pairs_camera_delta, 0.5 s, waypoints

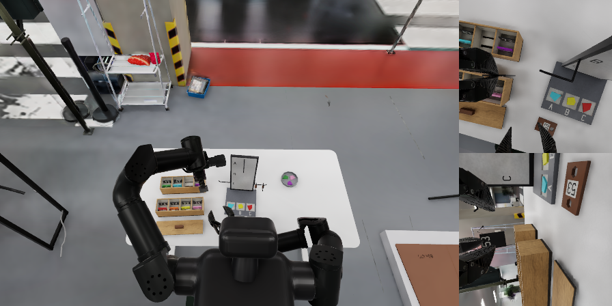R -60 274 1267, -38 -53 76, -92 24 -29, 59. L -134 163 1278, 4 57 82, 24 80 -56, 2. Camera 1324, 0 -57 -82

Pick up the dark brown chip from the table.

R: position x=+45 y=+37 z=+16 rotation rx=-29.8 ry=-3.4 rz=-3.3 grip=+1 | L: position x=-97 y=-61 z=+67 rotation rx=+0.9 ry=+9.8 rz=+7.6 grip=-2
